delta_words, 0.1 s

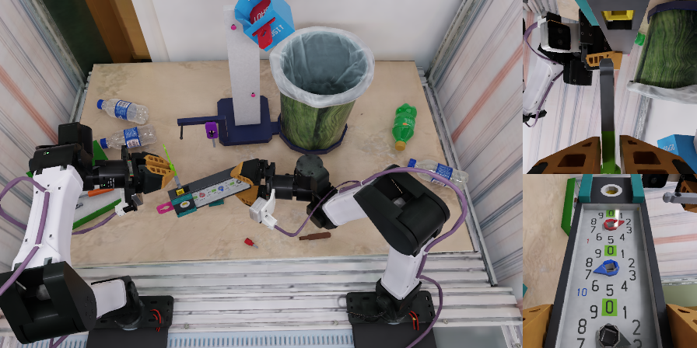R -61 805 430, -99 8 14, -6 -99 16, 68. L -196 692 398, 92 32 23, -31 21 93, 8. Camera 967, 0 87 49, 100 1 0

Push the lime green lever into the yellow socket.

R right 0 close 41 L left 4 down 7 away 3 tipaway 2 ccw 1 tipleft 1 close 6
